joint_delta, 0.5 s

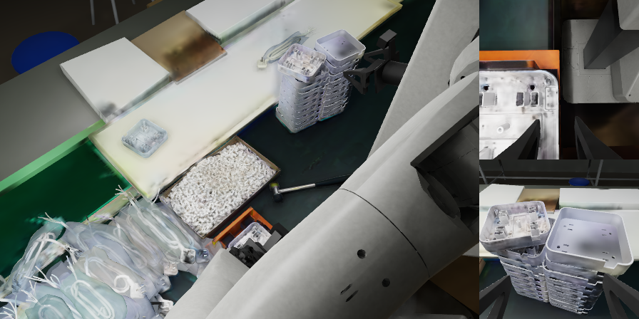R joints 45 -3 -3 133 -4 -19 1, 361 -241 240, 94 1 -35, 1 -100 0, 89. L joints 23 74 -89 -109 13 4 20, 207 245 9, -1 -56 -83, -100 1 1, 33. Camera -11 562 980, 41 -40 -82, -70 -71 0

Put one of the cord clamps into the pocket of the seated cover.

R499501503501502498498500 L540536517437455523575501
